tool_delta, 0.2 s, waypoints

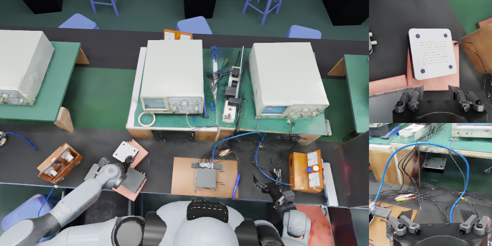R 386 1149 249, -18 56 81, 98 0 21, 90. L -295 1225 330, 9 88 46, 56 -43 71, 48. Camera 1307, 0 91 42, 100 0 0

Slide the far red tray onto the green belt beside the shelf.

L487506505508500504498
